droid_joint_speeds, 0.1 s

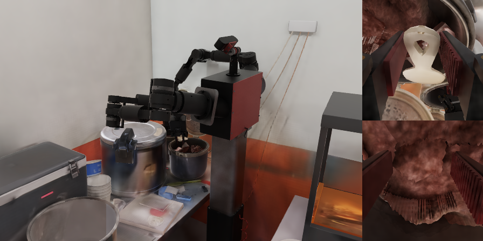R joints -4 65 118 54 -19 35 41, 539 -287 117, -1 -1 -100, -49 -87 1, 56. L joints 8 78 -1 -111 -45 65 108, 293 -69 256, 23 -45 -86, 87 48 -2, 32. Camera -763 1386 1045, 55 -76 -34, -81 -59 0

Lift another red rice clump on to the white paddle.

[-0.06, 0.01, 0.02, -0.05, 0.01, -0.01, -0.01, 0.34, 0.15, 0.17, 0.04, 0.11, 0.47, 0.15, -0.55, 1.00]
